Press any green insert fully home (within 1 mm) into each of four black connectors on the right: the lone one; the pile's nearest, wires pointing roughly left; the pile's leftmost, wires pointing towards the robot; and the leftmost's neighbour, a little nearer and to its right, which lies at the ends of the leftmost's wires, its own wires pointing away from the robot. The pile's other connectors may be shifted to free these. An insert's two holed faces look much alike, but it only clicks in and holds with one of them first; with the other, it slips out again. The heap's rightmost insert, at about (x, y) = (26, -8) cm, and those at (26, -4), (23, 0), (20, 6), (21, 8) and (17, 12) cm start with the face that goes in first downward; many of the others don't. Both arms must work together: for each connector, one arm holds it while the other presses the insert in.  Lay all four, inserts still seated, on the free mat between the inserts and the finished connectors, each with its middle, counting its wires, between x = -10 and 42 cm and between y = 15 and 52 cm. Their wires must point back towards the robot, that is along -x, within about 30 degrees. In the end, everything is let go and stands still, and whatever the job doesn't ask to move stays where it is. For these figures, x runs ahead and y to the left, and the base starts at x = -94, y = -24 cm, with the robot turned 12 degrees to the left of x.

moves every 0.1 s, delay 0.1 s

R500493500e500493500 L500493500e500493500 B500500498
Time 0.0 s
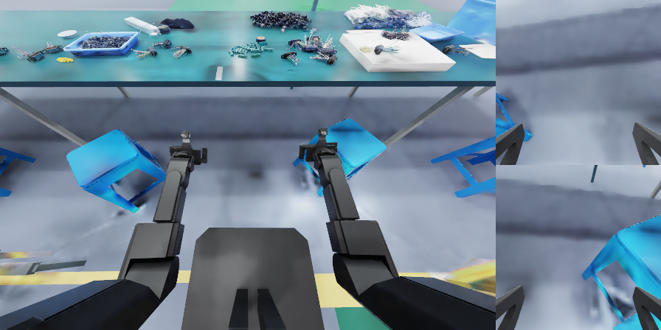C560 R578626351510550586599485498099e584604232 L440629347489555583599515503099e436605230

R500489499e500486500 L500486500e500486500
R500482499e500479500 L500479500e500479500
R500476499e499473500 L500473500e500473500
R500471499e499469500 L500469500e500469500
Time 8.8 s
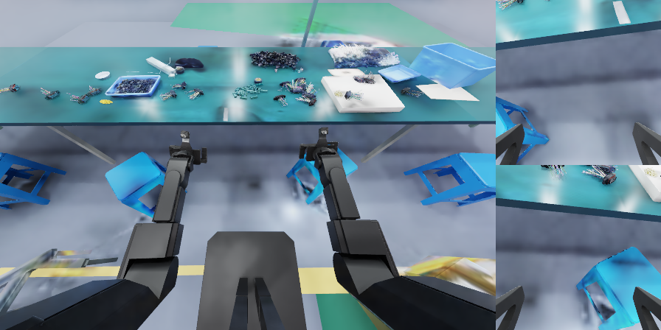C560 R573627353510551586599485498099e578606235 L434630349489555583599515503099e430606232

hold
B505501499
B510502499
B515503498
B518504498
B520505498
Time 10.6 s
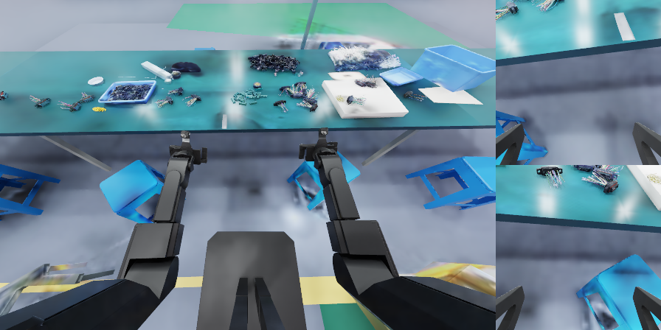C561 R575629352510551586599485497099e580608233 L436632349490555583599515502099e432608231

B520505497
B520505497
B520505498
B520505498
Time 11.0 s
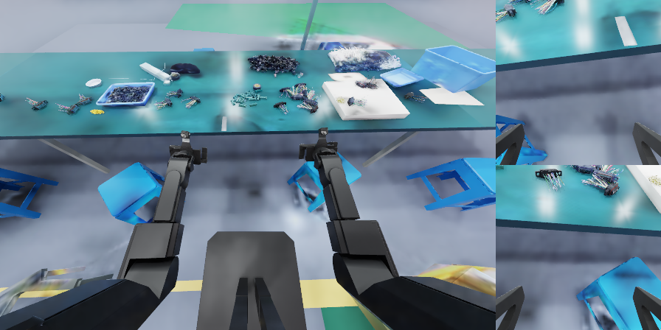C560 R575625352510551586599485497099e581604234 L437629349490555583599515503099e433605231

B520505497
B520505497
B520505497
B520505498
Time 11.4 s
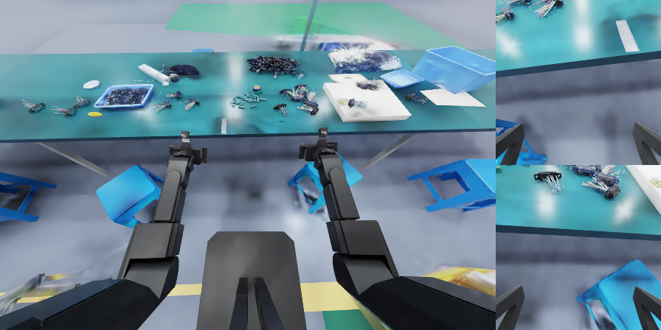C561 R577628352510551586599485498099e583607233 L438631348489555583599515503099e435607230

B519505498
B519505498
B519505497
B520505497
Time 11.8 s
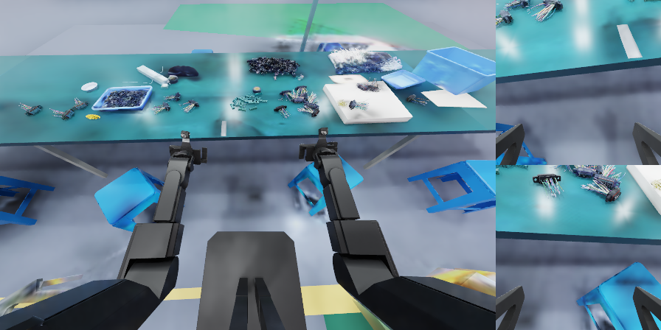C560 R572625354511551586599485497099e577605236 L434629351490555583599515502099e429605234

B520505497
B520505498
B520505498
B520505498
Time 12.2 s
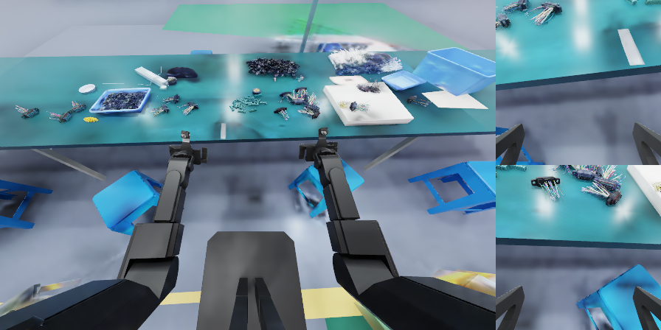C560 R573627354511551586599485496099e577606235 L435631352490555583599515502099e429607234

B520505497
B520505497
B520505497
B519505498
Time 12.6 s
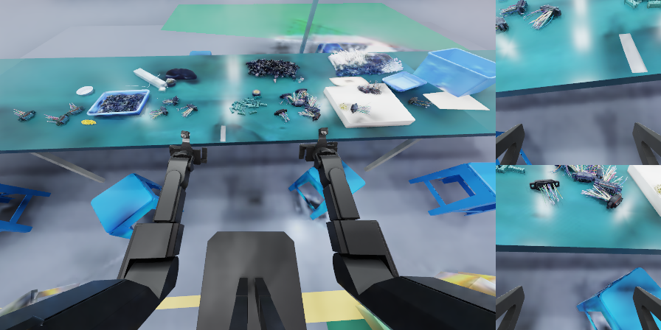C560 R576628350512551585599485495099e578607231 L437632350491555583599515500099e430608232

B519505498
B519505498
B520505497
B520505497
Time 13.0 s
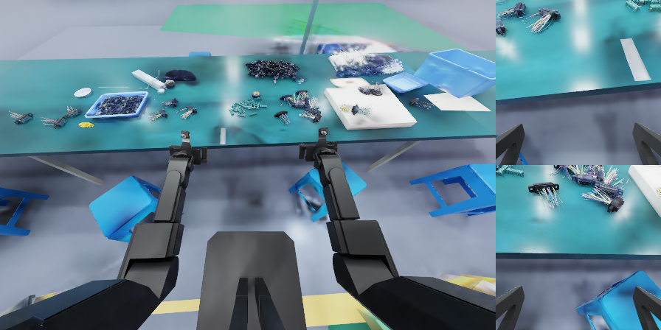C560 R575627351510551586599485497099e580606233 L436631348490555583599515502099e432607231

B520505497
B520505498
B520505498
B520505498
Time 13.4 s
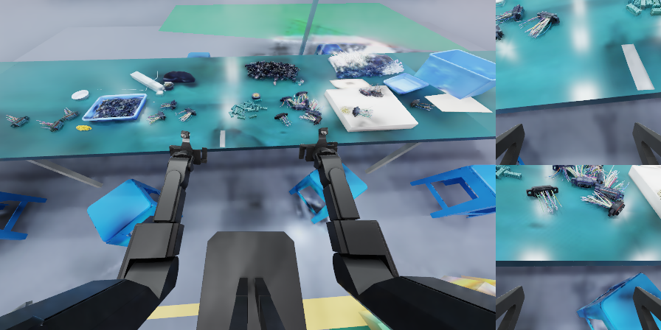C560 R573630351510551586599485497099e578609233 L434633348490555583599515502099e430609231

B520505497
B519505497
B519505497
B519505498
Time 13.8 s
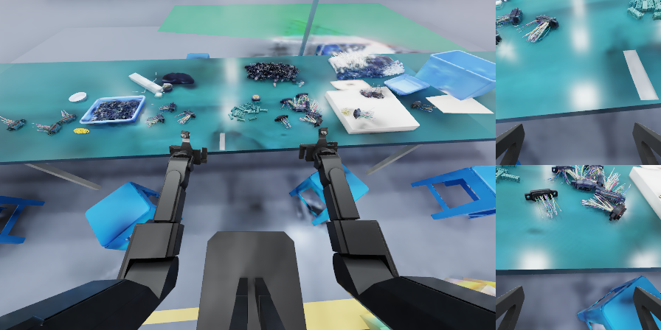C560 R576629350512551585599485496099e580608232 L438632349491555583599515501099e432608232

B520505498
B520505498
B520505497
B520505497
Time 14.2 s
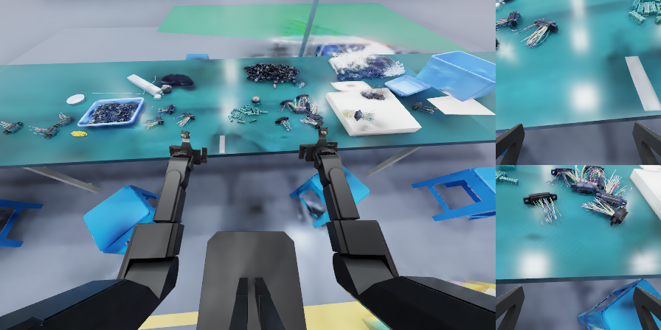C560 R573629357509551586599485499099e580609239 L435633352488555583599515504099e432609234

B520505497
B520505498
B520505498
B519505498
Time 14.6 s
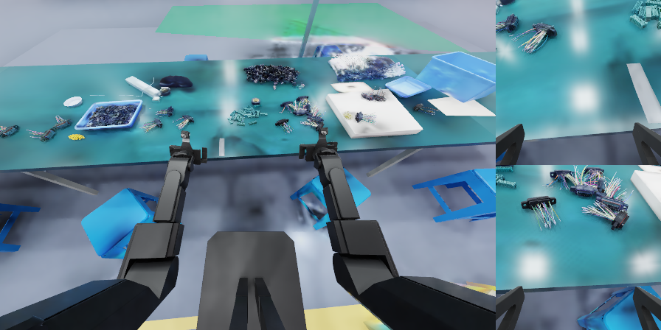C561 R580627349510551586599485498099e586606231 L442631345489555583599515503099e438607228

B519505497
B519505497
B520505497
B520505498
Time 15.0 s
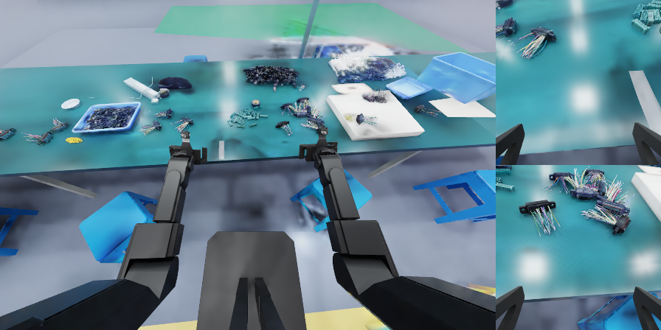C560 R574625351511551586599485497099e579604232 L436629348490555583599515502099e431605231

B520505498
B520505498
B520505497
B520505497
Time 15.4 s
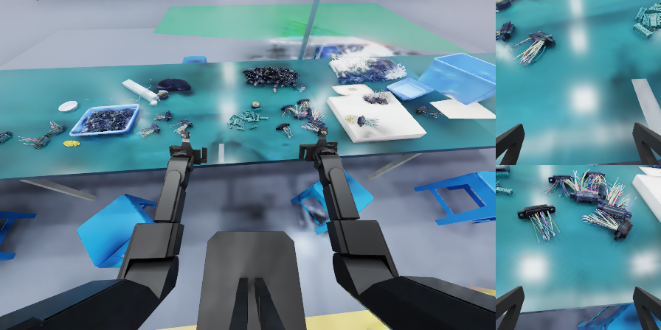C560 R575626353511551586599485496099e580605235 L437630351490555583599515502099e432606233

B519505497
B519505498
B519505498
B520505498
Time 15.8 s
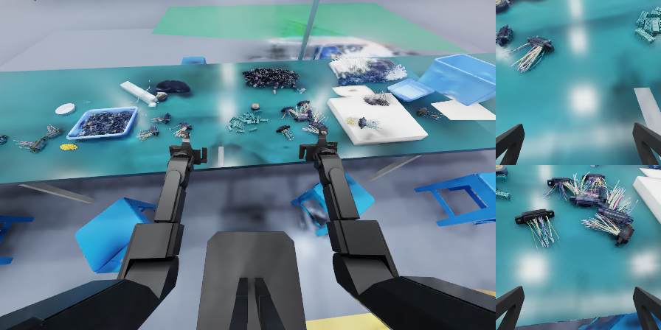C561 R575630351510551586599485497099e581609233 L437633348490555583599515502099e433609231

B520505497
B520505497
B520505497
B520505498
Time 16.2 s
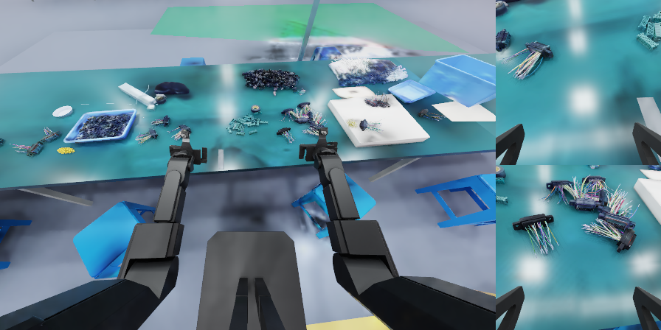C560 R582626349511551586599485496099e586606231 L443630347490555583599515502099e438606230

B520505498
B519505498
B519505497
B519505497
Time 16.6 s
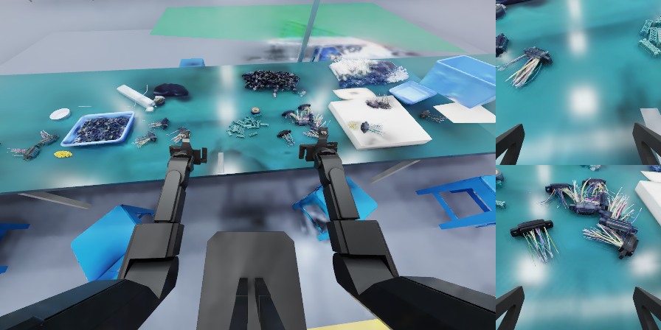C560 R575627352510551586599485497099e580606233 L436631348490555583599515502099e432607231

B519505498
B520505498
B520505498
B520505497
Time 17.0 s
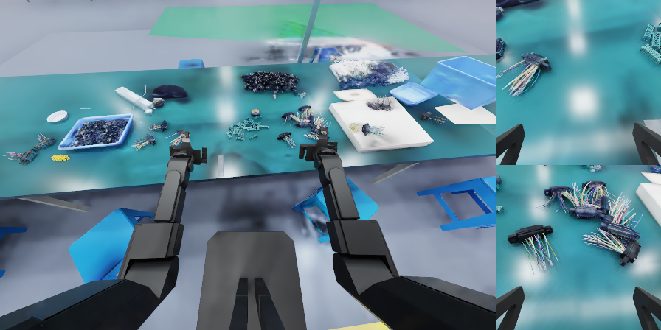C560 R574629351510551586599485497099e580608232 L436633347490555583599515502099e432608230

B520505497
B520505497
B520505498
B520505498
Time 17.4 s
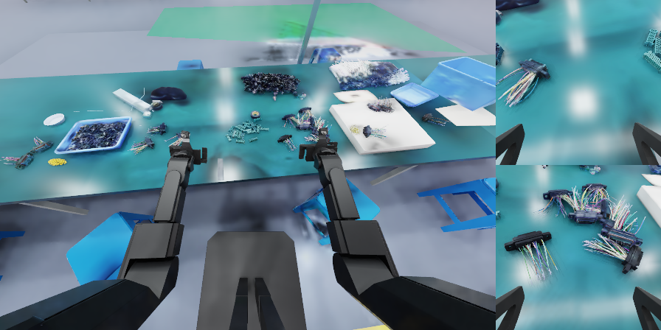C560 R578629351510551586599485497099e583608233 L439632348490555583599515502099e435608231

B520505498
B519505497
B519505497
B519505497
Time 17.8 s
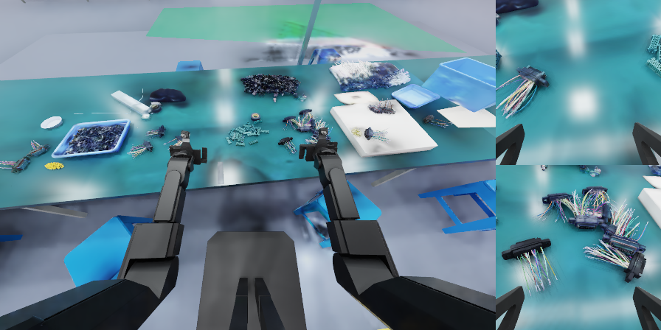C559 R574629352510551586599485498099e580608234 L435632349489555583599515503099e432608231

B519505498
B520506498
B520506498
B520505497
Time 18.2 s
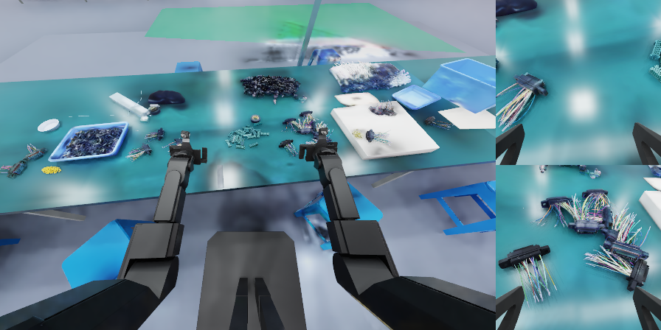C559 R574626352511551586599485496099e578605234 L435629350490555583599515501099e430605233

B520505497
B520505497
B520505498
B520505498
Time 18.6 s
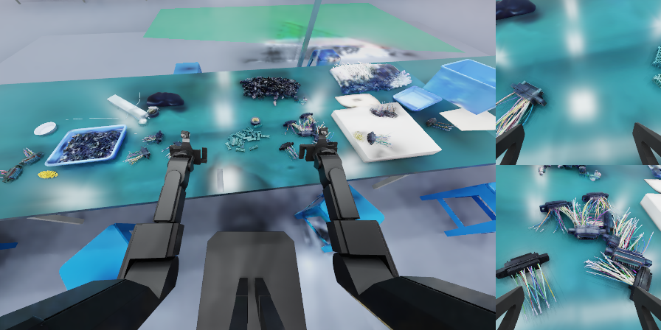C561 R575629350509551586599485498099e582608232 L437633346489555583599515503099e434609228

B519505498
B519505498
B519505497
B519505497
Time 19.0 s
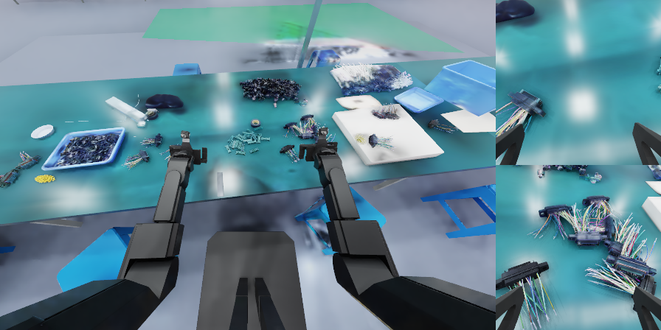C559 R571624352511551586599485496099e575603234 L433628351490555583599515501099e427604233

B520505497
B520505498
B520505498
B520505497
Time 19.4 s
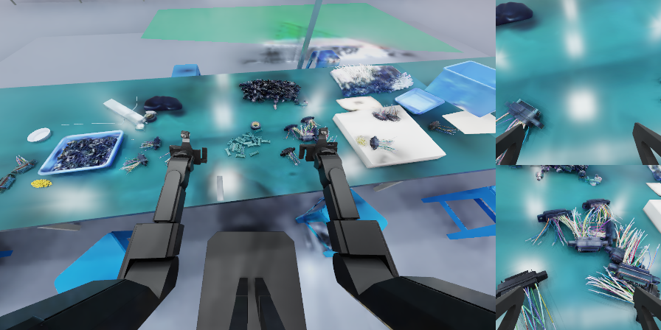C560 R574627352510551586599485497099e579607233 L435631349490555583599515502099e431607231

B520505497
B520505497
B519505498
B519505498
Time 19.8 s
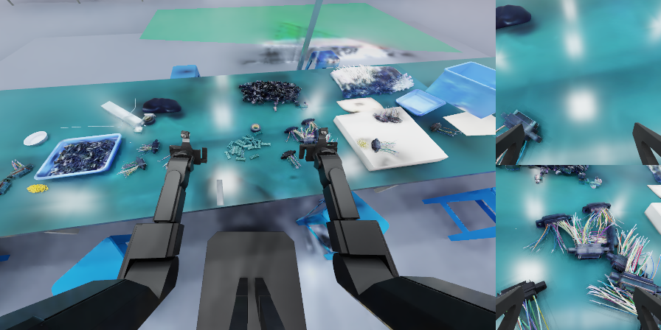C560 R578627350512551585599485495099e581606231 L439631349491555583599515500099e433607232

B519505498
B519505498
B520505497
B520505497
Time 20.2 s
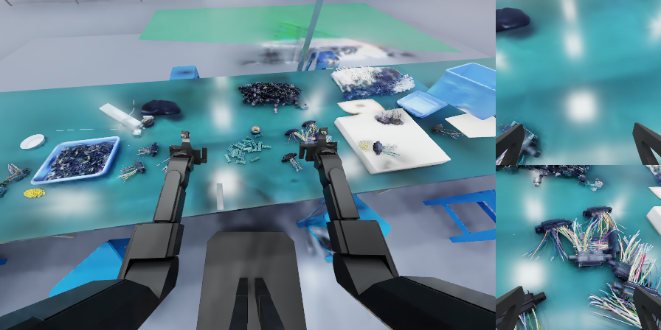C560 R577628353510551586599485497099e583608235 L439632349490555583599515502099e435608232

B520505497
B520506498
B520506498
B520506498
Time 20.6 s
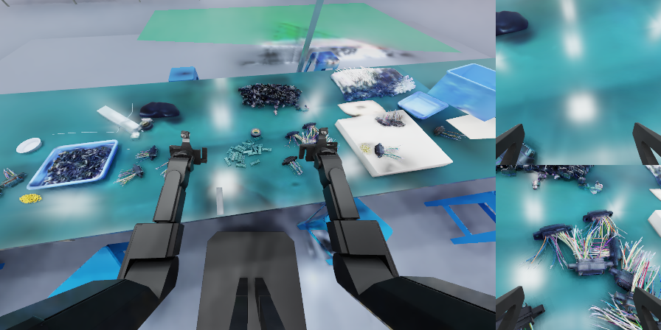C560 R574630353511551586599485497099e579609234 L435633350490555583599515502099e431609233

B520505497
B519505497
B519505498
B519505498
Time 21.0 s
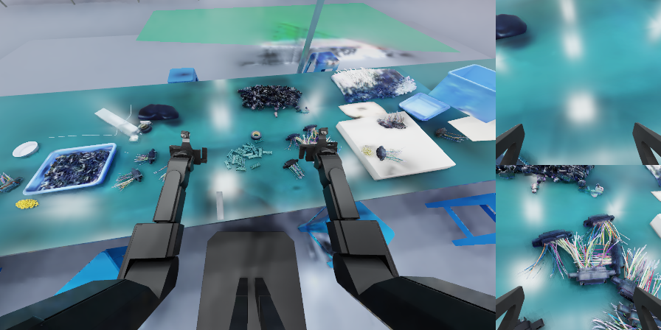C560 R575627348511551586599485497099e580606230 L437631346490555583599515502099e432607228

B519505497
B520505497
B520505497
B520505497
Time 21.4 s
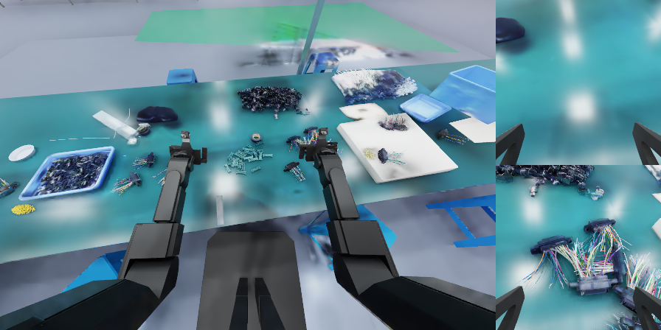C560 R574627346511551586599485496099e578606228 L436630345491555583599515501099e430606227

B520505498
B520505498
B519505498
B519505498
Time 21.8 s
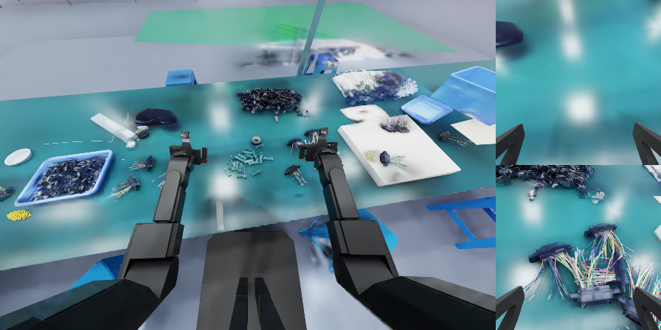C560 R575627349511551586599485497099e580607231 L437631347490555583599515502099e432607229

B519505497
B519505497
B520505497
B520505498
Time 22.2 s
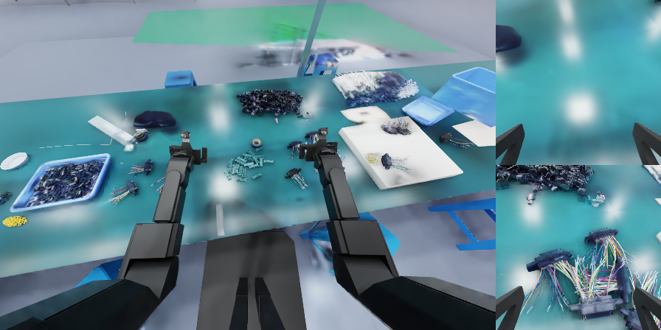C560 R573626351510551586599485497099e579605233 L435629348490555583599515502099e430605230

B520505498
B520505498
B520505497
B519505497
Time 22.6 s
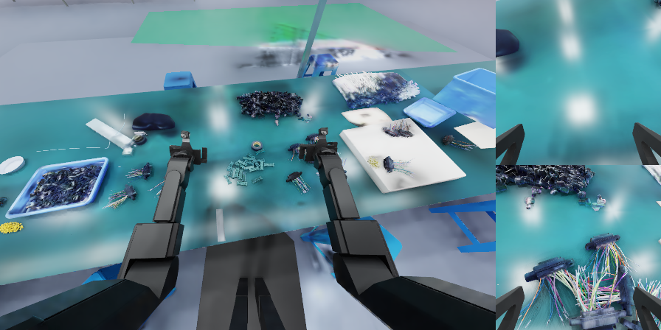C560 R579627353511551586599485496099e583606235 L441630351490555583599515501099e435606234

B519505498
B519505498
B519505497
B515504498
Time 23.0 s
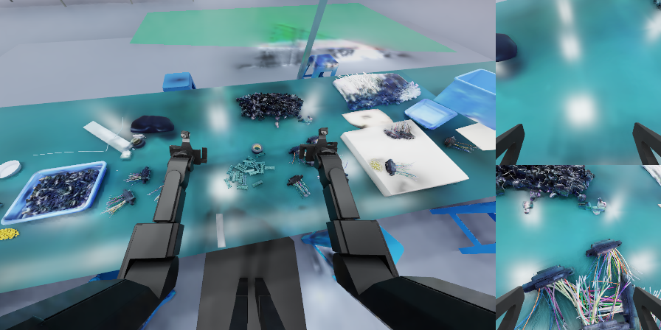C559 R576626353510551586599485497099e581605235 L438629350490555583599515502099e433605233

B510503499
B506503499
hold
hold
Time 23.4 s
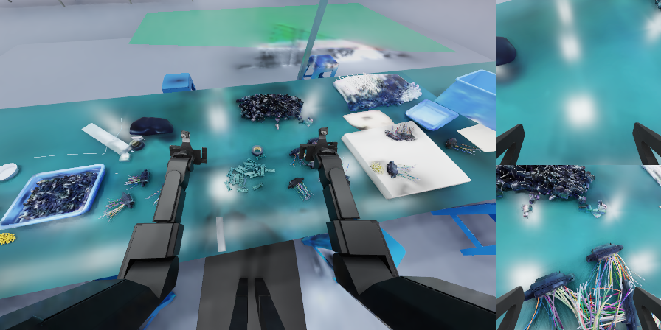C560 R580627351510551586599485497099e585606233 L441630348490555583599515502099e437606231

hold
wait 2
R501499499499494499500 L503499500500501500500
R503499498499487498500 L505499499499503501500
R512499494499478495500 L511498498498505501495
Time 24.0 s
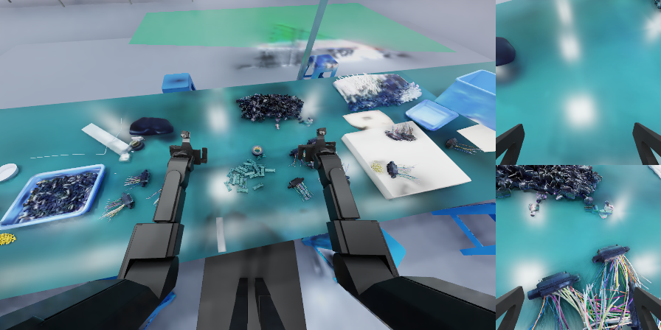C560 R577627351504551586599485504099e588605233 L442630348490555583599515502099e437606231

R519501491498472491500 L515496498498507502495
R520504489496469490500 L522494498498511502490
R516505490495468491500 L524491498498513503493
R516502494497468491500 L524489497498513503488
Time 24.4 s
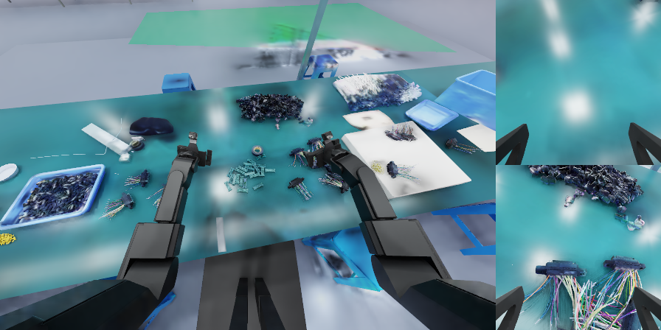C560 R580628346472554579587479545099e608595233 L450632347499559581598516489089e436606231

R518498497498468492500 L527488497498514503491
R519501495496469491500 L530488497498515503487
R521504494496469489500 L529487499498515503492
R519503495496469490500 L527485501498514503488
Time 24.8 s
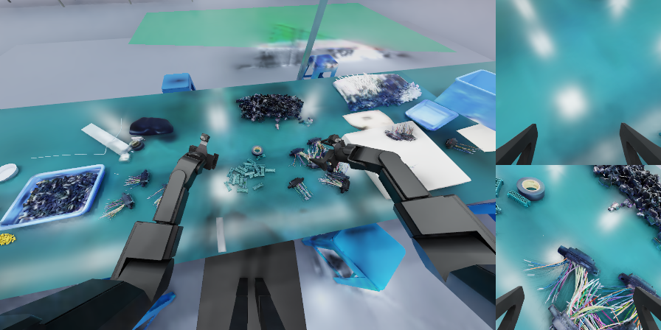C560 R582627343443559557552473581099e624580245 L462633343513565575593518468072e433605232

R520502495496469490500 L527485501499514503492
R520501494496469491500 L529486500499515502488
R520502492496469491500 L529488499498515503492
R521503491496469490500 L527487501498514503487
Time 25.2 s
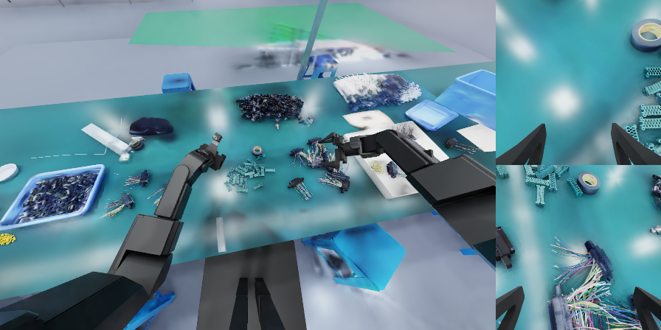C560 R585628339429566523505473596099e629563263 L474632341525570567584518449056e432604237

R520503491496469490500 L528487501498514503492
R520502492496469490500 L527490500498514503488
R517502492497469490500 L528492499497514503492
R509503493497468491500 L527495498496514503490
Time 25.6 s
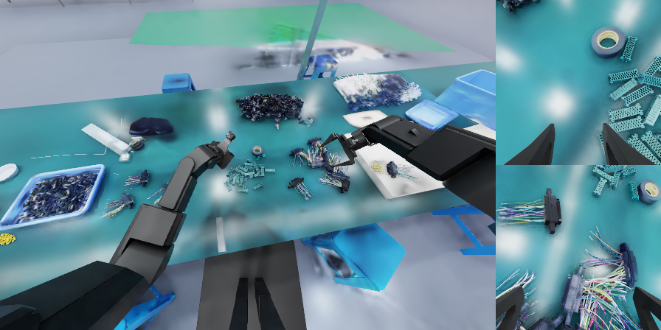C560 R592629335435575487458479588099e626550279 L486629340535574557571518432040e432602245

R506503492497467492500 L528497499496514503495
R509501494497467492500 L528499499496514503493
R512500494497468492500e478483525 L531500498495514502500
R513500494500468493500e484481520 L532503497495514502495
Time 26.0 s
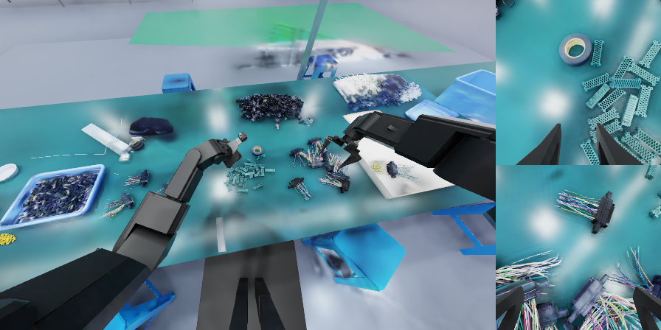C560 R596630330456579457420487558099e619545288 L496629338542579545555517418030e433600253

R514499492501467493500 L532505497495514502500
R517500488506467495500 L531508497495514503500
R514499485510468500500 L531508498495514503500
R521497481513469503500e525474486 L531507498495514503500
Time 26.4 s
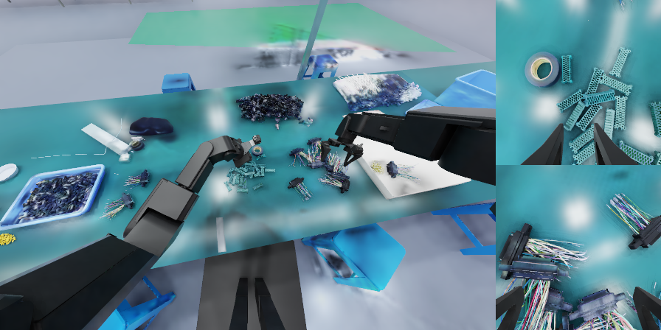C560 R599632328485584448401491513099e616540292 L509631336547583530537513408027e437597262

R529496480514471503500e529471482 L530507498495514503500
R529496478513471502500 L530508497495514503500
R521499478513470504500 L530508497495513503500
R519499477513470504500 L529508497495513503500
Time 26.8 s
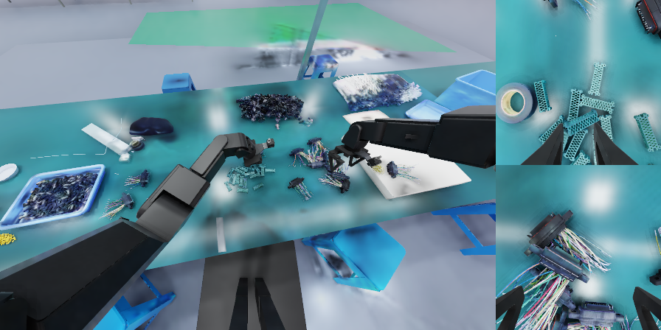C560 R608633322501594465406489466099e626532285 L520635334548587515517508402027e444593272

R521498479514472504500 L527507498495512503500
R521497479513472504500 L521506500496510503500
R522498478513473503500 L516505500497508502500
R516497482509480503500 L509505500498505503500
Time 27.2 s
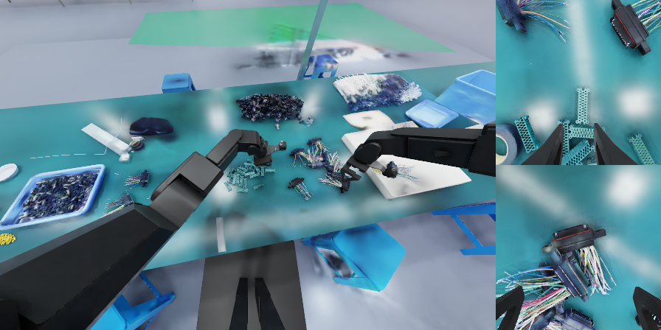C560 R615634316506599489431496427099e634528276 L531637332548588502501502400027e452589281

R512496484505487502500 L506503501498503503500
R507497494504493501500 L503501501
R504496496 L501498503
R505496497 L499498503
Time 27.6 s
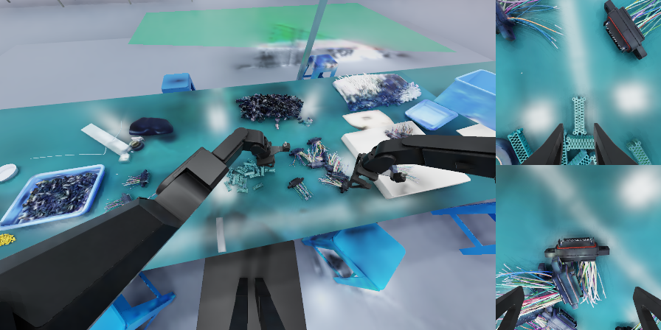C560 R618634313505600498445501417099e638526271 L534639332546589498497500400027e456587284

R505496497 L499498503
R505496497 L499498503
R506497498 L499498503
R506497498 L499498502
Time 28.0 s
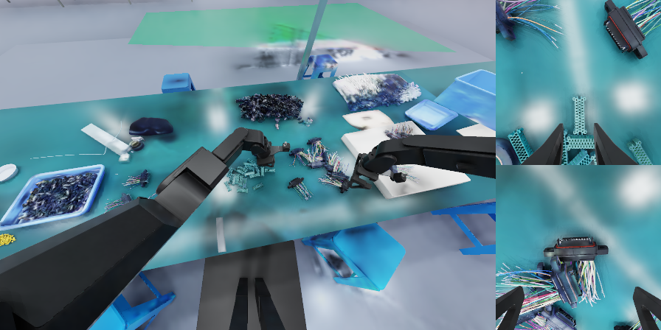C560 R618634312504600498445501417099e639526271 L533639332546589498497500400027e456586284

R503498499
R502498500
hold
hold
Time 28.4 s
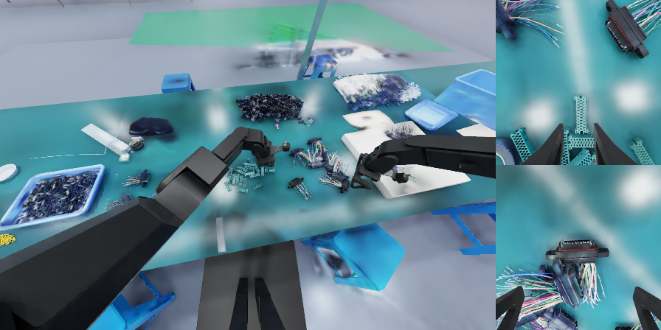C560 R619634312505600498444501417099e639525270 L533638332546589499497500400027e456586284

R501510500502500500500 L501508499501501500500
R502521501504500501500 L502517498502501501500
R502534498503501501500 L501525496501501502500
R502543495502500501500 L503527496500501502500
R495533498 L502519496
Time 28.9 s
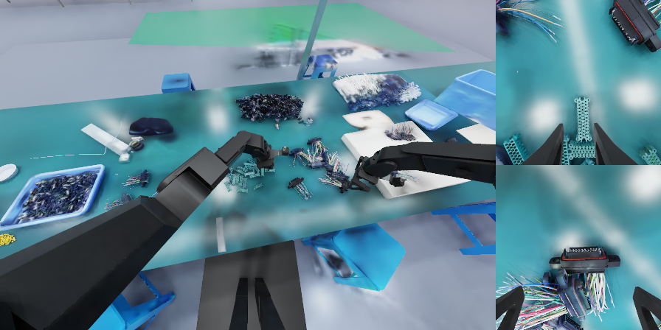C560 R621641313502600505443505418099e638528270 L534646332544590501495504400027e456586285

R495519499 L501509498
R496508502 L501501501
R496506501
R493506500
